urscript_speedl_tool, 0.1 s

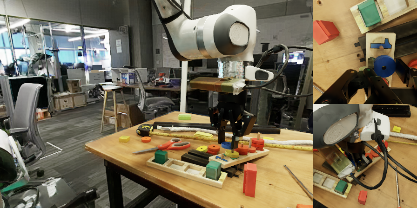R 189 225 503, -7 99 -9, -52 4 85, 35. Camera 298, -1 22 98, 100 3 0

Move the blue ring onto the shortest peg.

speedl(in_tool([0.018, 0.001, 0.022, 0.00, 0.00, 0.00]), a=5)
rq_move(254)
